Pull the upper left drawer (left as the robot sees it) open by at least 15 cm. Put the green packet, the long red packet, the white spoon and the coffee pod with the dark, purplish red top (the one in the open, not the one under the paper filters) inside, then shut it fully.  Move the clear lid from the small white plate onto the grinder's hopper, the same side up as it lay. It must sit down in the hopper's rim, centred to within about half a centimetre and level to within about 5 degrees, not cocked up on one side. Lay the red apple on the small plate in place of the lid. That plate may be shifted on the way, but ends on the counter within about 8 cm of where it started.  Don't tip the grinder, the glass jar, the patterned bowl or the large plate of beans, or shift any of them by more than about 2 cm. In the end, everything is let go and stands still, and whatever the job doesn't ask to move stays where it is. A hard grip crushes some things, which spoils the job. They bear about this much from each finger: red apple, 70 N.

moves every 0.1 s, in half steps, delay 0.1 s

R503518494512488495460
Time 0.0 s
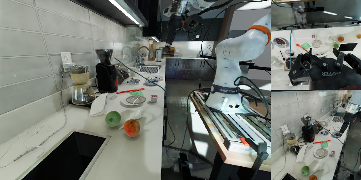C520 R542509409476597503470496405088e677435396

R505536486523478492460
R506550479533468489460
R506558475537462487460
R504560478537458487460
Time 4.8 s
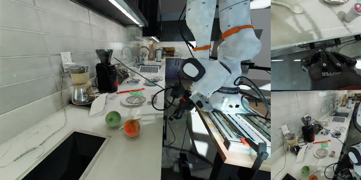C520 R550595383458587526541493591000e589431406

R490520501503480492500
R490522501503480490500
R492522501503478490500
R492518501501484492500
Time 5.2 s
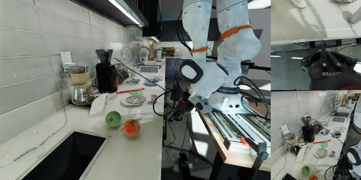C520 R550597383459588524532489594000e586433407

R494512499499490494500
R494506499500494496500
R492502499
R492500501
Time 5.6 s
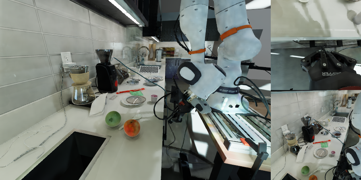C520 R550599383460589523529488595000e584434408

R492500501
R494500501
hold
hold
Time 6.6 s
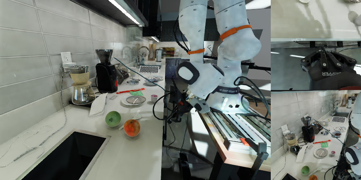C520 R548599383461589522527488596000e583436409

R473548513
R473556513
R475556508
R475552508
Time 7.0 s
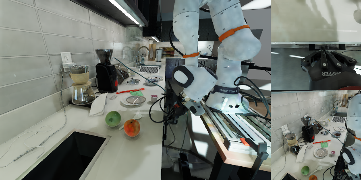C520 R545605386461590522526488596000e577440412

R476546506
R482532504
R488522501
R492514501
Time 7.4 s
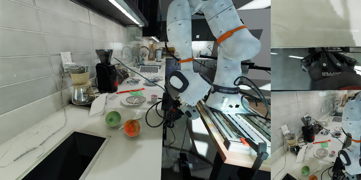C520 R542611386462590521527488596000e572446415

R494512501
R496514500
R496516500
R498520500
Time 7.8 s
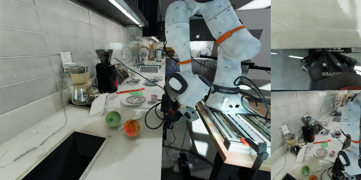C520 R542613386462590521526488596000e570448416

R498522500
R498520500501504506500
R496514498501504506500
R496508498501504506500
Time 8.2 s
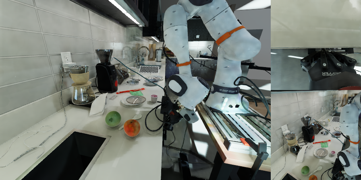C520 R542616387462590521526488596000e568450416

R496502498501504506500
R496500498501504506500
R496498498501504506500
R496498498501504506500
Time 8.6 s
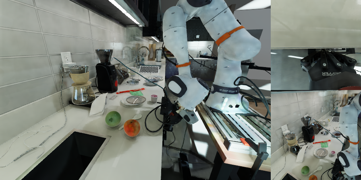C520 R542616387462590521526488596000e567451416

R498498498500504504500
R500498496
R502498496
hold
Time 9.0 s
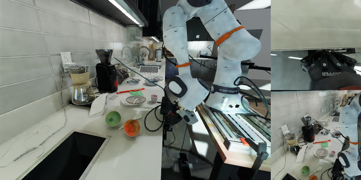C520 R541616386461589522528489595000e567451416

hold
hold
hold
R502498504
R502498504
R502498504
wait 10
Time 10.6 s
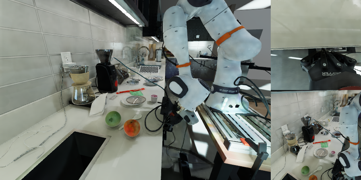C520 R542616387461589522528489595000e567451416

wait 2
R510498497
R520500494500498498500
R543500488499500492500
R566500480499500484500
R590502474496500478500
R608504468494498474500
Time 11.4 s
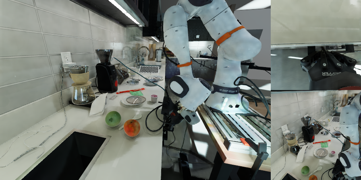C520 R546616386464590523529487595000e568451415

R615504465491498473500
R617504463491498473500
R615504463491498471500
R613504463493498470500
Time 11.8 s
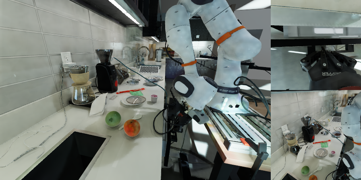C520 R559616383475594521529487595000e568450415

R611502464493498472500
R609502464491498473500
R609502464491498473500
R611502462491498473500
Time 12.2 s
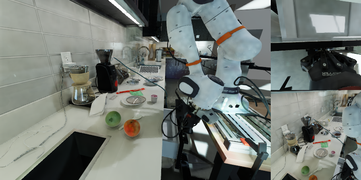C520 R574616379487597519528486595000e568450413

R601504465492498475500
R591504465492498477500
R575506467492498479500e486516483
R562508470492498483500e487516485
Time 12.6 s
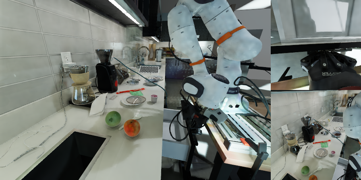C520 R583616377494598517527485595000e568450413

R548508473493498487500
R536508477495498488500
R530504479495500490500
R526500479495498490500
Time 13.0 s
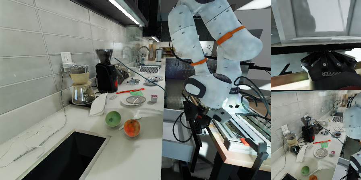C520 R586616377496598517527485595000e568450411

R528486479495498490500
R532470479493498491500
R528460473497498492500
R521454468499496494500
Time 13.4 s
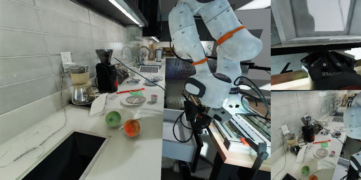C520 R588614375500599516528484595000e569448410

R511452467502494496500
R499454466504494498500
R491454467504494498500
R489454467506494499500
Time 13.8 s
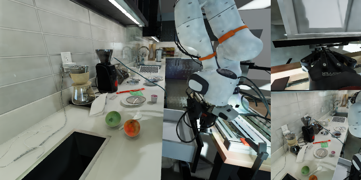C520 R590607371504598520527479594000e575442406

R489454467506494499500e563450460
R489454467506494499500
R489456467506492499500
R487456469504492500500
